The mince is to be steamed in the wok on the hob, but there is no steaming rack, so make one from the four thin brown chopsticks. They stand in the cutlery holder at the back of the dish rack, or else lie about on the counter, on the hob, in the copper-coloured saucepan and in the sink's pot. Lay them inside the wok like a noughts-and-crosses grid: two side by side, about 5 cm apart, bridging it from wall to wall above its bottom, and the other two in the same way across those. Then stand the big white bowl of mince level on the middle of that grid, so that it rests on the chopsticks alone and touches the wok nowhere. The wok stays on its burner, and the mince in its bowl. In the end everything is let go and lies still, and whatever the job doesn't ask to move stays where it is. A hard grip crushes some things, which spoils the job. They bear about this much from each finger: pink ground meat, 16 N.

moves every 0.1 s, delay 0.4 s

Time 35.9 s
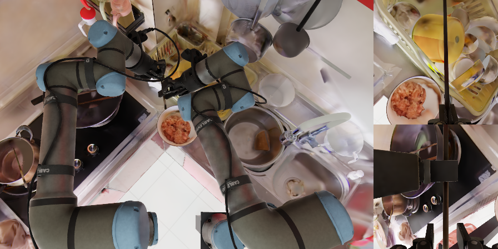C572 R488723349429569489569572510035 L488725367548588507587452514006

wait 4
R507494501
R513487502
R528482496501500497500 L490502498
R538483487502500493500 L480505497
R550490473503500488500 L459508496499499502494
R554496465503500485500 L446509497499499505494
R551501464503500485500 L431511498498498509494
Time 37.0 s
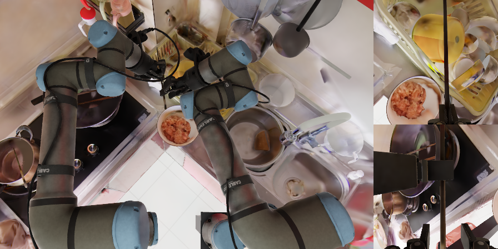C572 R491721349429570489569572510040 L487725367548588507587452513006

R546502468502500487500 L427512499498498512494
R532502478502500491500 L423512500498497514494
R523501484501500493500 L423512501498497514494
R510500493501500496500 L423512502497497514494
R504500496 L423511502497498513494
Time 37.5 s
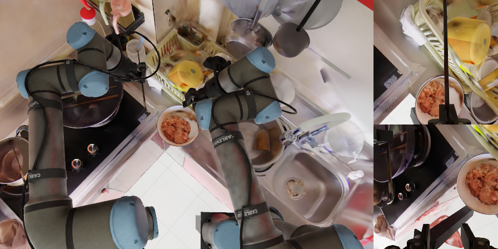C572 R511719337442581491580558512040 L469728366543590506589457515006

R500499500 L423511502498498514494
L422511502498497514494
L427511502498497513494
L432511501498497511494
L449508501499499509494
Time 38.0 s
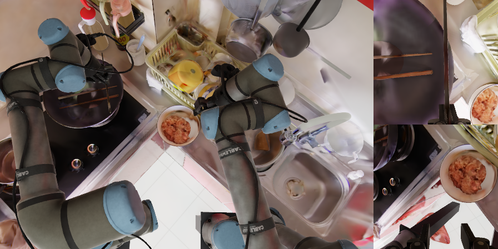C572 R520719331451587492586550513040 L431735366520598503596480521006

L461505501499499507494
L481502501499500504494
L490500501
hold
hold
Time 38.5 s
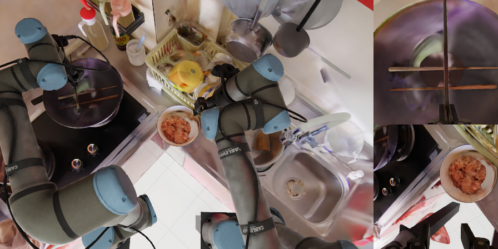C572 R520719331451587493586550513040 L402739366502600501597498524006

hold
L500510501
L499519500
L500539499
L500550499
L499561499
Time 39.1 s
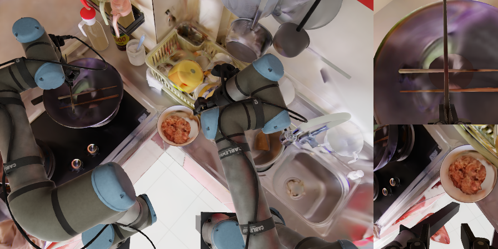C572 R520719331451587493586550513040 L398740367500600500597500525006

L499562500
L499552500
L499541499
L500525499
L500518499
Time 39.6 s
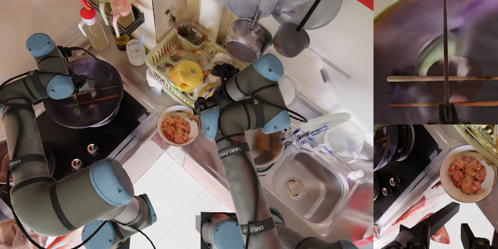C572 R520719331451587493586550513040 L398759367500600500597500524006

L500508500500499500514
L500504499500499500505
L500501499500500500505
hold
hold
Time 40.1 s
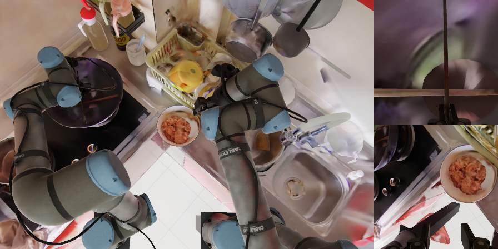C572 R520719331451587493586550513040 L398774367500600500597500525006

hold
hold
hold
hold
hold
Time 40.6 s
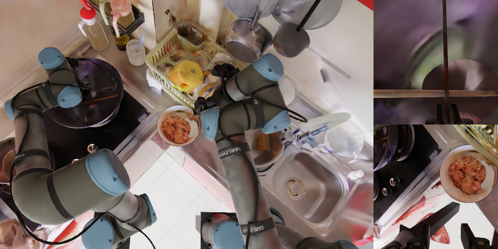C572 R520719331451587493586550513040 L398775367500600500597500525010

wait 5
L499489500
L499478499
L487467485497497498505
L476464471493495497505
L464460457490493496510
L462458453489493496506
L459459449489493496511
L458460449488493496506
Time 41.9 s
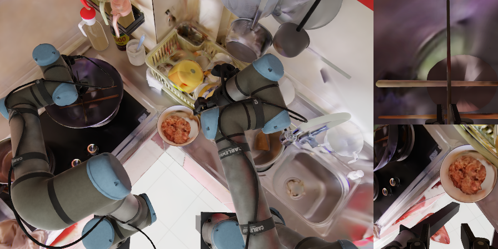C572 R520719331451587493586550513040 L396767364501600498596500526013

L458469445489493496508
L459476442491494496500
L458495439492493496500
L457507440493492497500
L455520441492488495500
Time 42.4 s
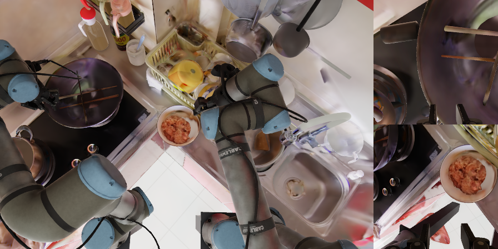C572 R520719331451587493586550513040 L378749341508598481593499537026

L454523443491486494500
L455523449490485494500
L457522454490485495500
L467516466493488496500
L475512474495491496500
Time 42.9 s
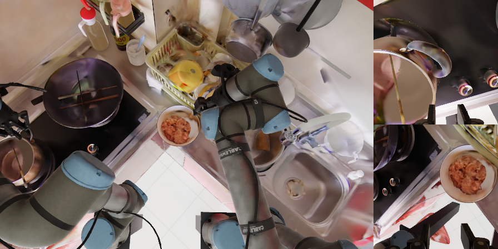C572 R520719331451587493586550513040 L358749314518594470587499550029

L489506488498496498500
L495503494
hold
hold
hold
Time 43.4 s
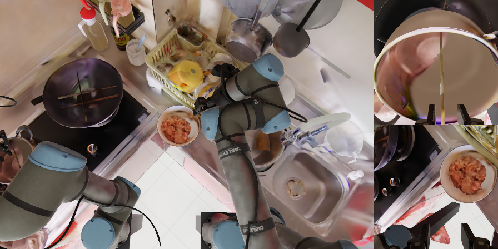C572 R520719331451587493586550513040 L342757297531588464576500566029

L504509497
L509518494
L515532489
L518538486
L515535486
L510525489
L504512495
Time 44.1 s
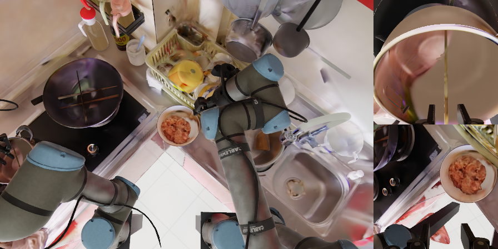C572 R520719331451587493586550513040 L343762295532588464575500566029

L502505498
hold
hold
L500500500499501500471
L500500500499501500471
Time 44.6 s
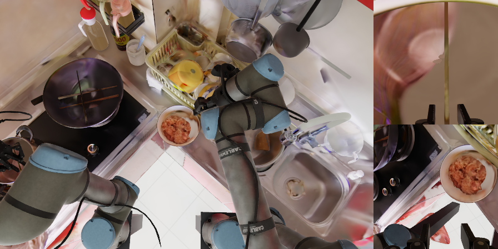C572 R520719331451587493586550513040 L348773291532588464575500566029

L500500500500500500471
L500500500500500500486
L500500500500500500494
L500500500500500500494
L500500500500500500494
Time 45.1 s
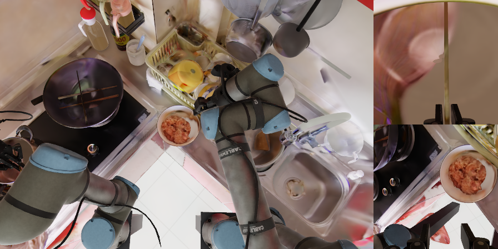C572 R520719331451587493586550513040 L348773291531588463576500566010

hold
hold
hold
hold
hold
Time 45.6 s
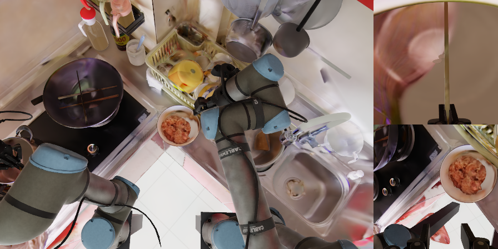C572 R520719331451587493586550513040 L348773291531588464575500566006

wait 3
L500491498
L500481495
L506461496502502501494
L511450499505504503494
L520438506508508506494
L525435510510510507494
L534440522511511507494
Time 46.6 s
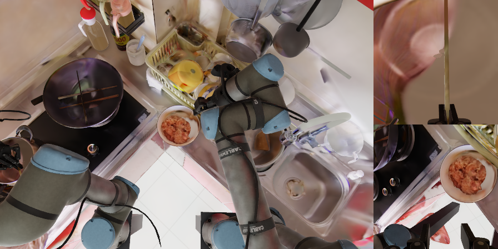C572 R520719331451587493586550513040 L349769290531588464576500565006

L538449532511511507494
L543469547509510505494
L543482554508509504494
L543496560507508502494
L542499561507508503494
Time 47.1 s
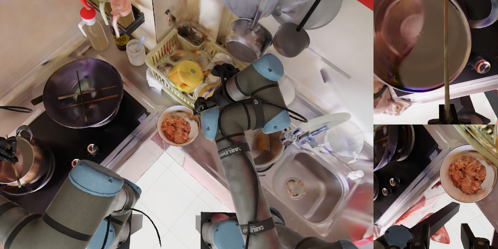C572 R520719331451587493586550513040 L360743295519594473584499555006

L542502562506508502494
L542502562506508502494
L541503562506508502494
L541502562506507503494
L539503563507507503494
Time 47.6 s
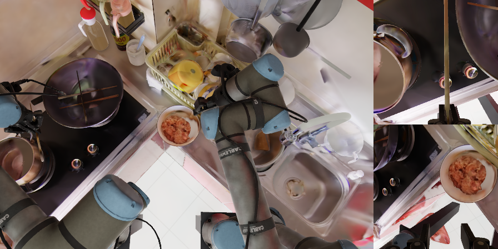C572 R520719331451587493586550513040 L377737317511598482590498543006

L538503564507506503494
L534504560507506503494
L531503557506504504494
L523503543505503503494
L517502532504502503494
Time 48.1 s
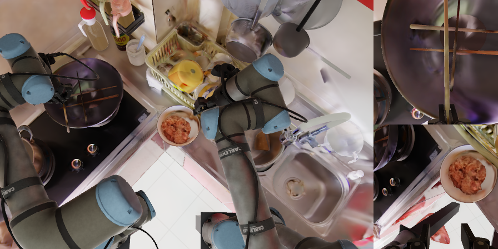C572 R520719331451587493586550513040 L398738348505600491595498531006

L508501515502502501494
L503500507
hold
hold
hold
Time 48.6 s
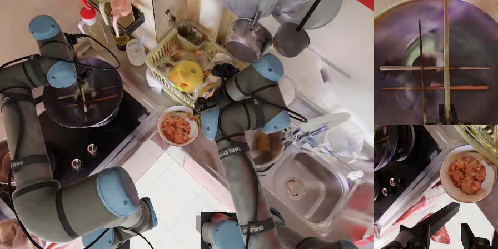C572 R520719331451587493586550513040 L409740368501600499597500526006

L499510500
L499519500
L500539500
L500551500500499500494
L500562499
L500564500
